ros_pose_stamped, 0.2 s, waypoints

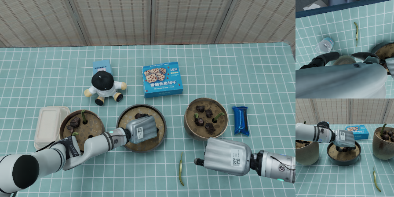R 286 -206 210, 0 0 -100, 18 98 0, 26, tips 1 104 120, -9 130 143, -13 84 77, -31 89 70, -47 89 61. L 434 -3 44, 24 4 -97, 17 -99 1, 31, tips -2 93 126, 15 121 151, 17 85 87, 30 82 75, 47 84 65. Camera 220 -23 861, 39 0 -92, -3 -100 -1
right_pose: {position: {x: 0.2865, y: -0.2062, z: 0.2102}, orientation: {x: -0.089, y: -0.996, z: 0.000, w: 0.001}}
right_gripper: {position: 0.0265}
right_thumb: {thumb_x: 0.0011, thumb_y: 0.1041, thumb_z: 0.1202}
right_index: {index_x: -0.0086, index_y: 0.1301, index_z: 0.1430}
right_middle: {middle_x: -0.0130, middle_y: 0.0837, middle_z: 0.0768}
right_ring: {ring_x: -0.0310, ring_y: 0.0890, ring_z: 0.0701}
right_little: {little_x: -0.0474, little_y: 0.0885, little_z: 0.0609}
left_pose: {position: {x: 0.4341, y: -0.0029, z: 0.0441}, orientation: {x: -0.989, y: -0.085, z: -0.123, w: 0.008}}
left_gripper: {position: 0.0315}
left_thumb: {thumb_x: -0.0017, thumb_y: 0.0926, thumb_z: 0.1261}
left_index: {index_x: 0.0147, index_y: 0.1209, index_z: 0.1511}
left_middle: {middle_x: 0.0166, middle_y: 0.0845, middle_z: 0.0868}
left_ring: {ring_x: 0.0296, ring_y: 0.0818, ring_z: 0.0747}
left_little: {little_x: 0.0470, little_y: 0.0843, little_z: 0.0654}

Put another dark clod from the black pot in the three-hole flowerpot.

right_pose: {position: {x: 0.2867, y: -0.2062, z: 0.2102}, orientation: {x: -0.088, y: -0.996, z: 0.000, w: 0.001}}
right_gripper: {position: 0.0320}
right_thumb: {thumb_x: 0.0011, thumb_y: 0.1042, thumb_z: 0.1200}
right_index: {index_x: -0.0086, index_y: 0.1295, index_z: 0.1429}
right_little: {little_x: -0.0473, little_y: 0.0886, little_z: 0.0608}
left_pose: {position: {x: 0.4344, y: -0.0027, z: 0.0424}, orientation: {x: -0.988, y: -0.090, z: -0.123, w: 0.008}}
left_gripper: {position: 0.0000}
left_thumb: {thumb_x: -0.0021, thumb_y: 0.0944, thumb_z: 0.1233}
left_index: {index_x: 0.0148, index_y: 0.1173, index_z: 0.1499}
